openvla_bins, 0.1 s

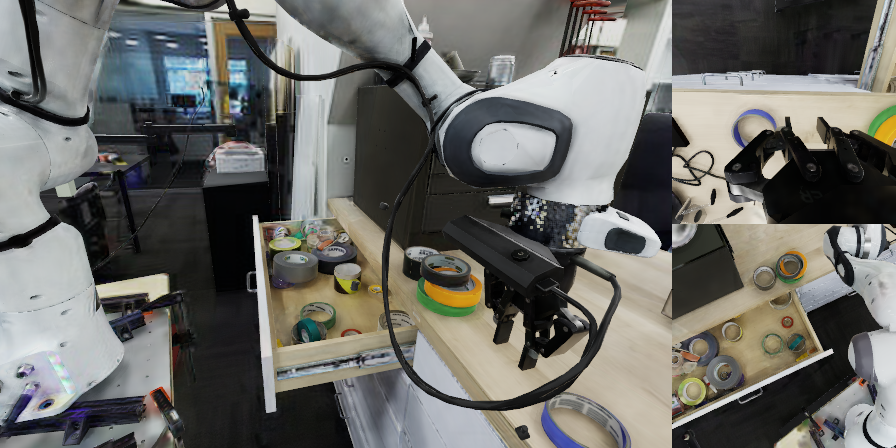R 239 166 437, -3 92 38, -27 -38 89, 38. Camera 380, 2 -93 -36

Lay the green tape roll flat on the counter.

121 126 137 128 129 128 117
